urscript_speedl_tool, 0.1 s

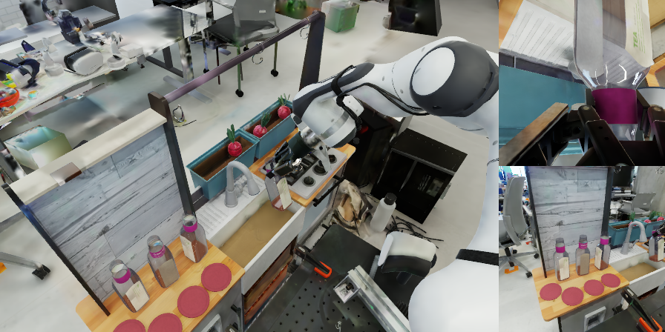R 69 765 738, -66 75 -8, -7 -16 -98, 40. Camera 919, 0 71 71, 100 0 0

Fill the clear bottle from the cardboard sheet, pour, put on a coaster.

speedl(in_tool([0.079, 0.053, -0.002, -0.02, 0.61, 0.27]), a=5)
rq_move(254)
